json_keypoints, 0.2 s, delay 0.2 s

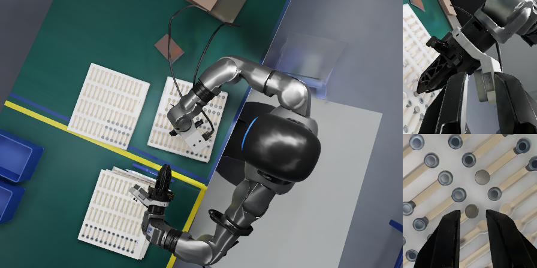R 213 50 42, -30 17 -94, 50 87 0, 17. L 236 171 164, 19 -98 -5, -47 -13 87, 17. Camera 175 62 1099, 1 -3 -100, -91 -41 0
{"right": {"points": [249.2, 29.8, 154.9, 203.6, 34.2, 42.4, 221.9, 66.3, 42.3]}, "left": {"points": [214.2, 288.7, 169.8, 227.7, 168.4, 180.3, 245.2, 173.4, 147.5]}}

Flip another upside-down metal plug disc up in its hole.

{"right": {"points": [249.3, 29.1, 150.2, 203.0, 32.5, 37.9, 221.9, 65.7, 37.6]}, "left": {"points": [214.1, 288.7, 170.0, 227.6, 168.5, 180.4, 245.2, 173.5, 147.4]}}
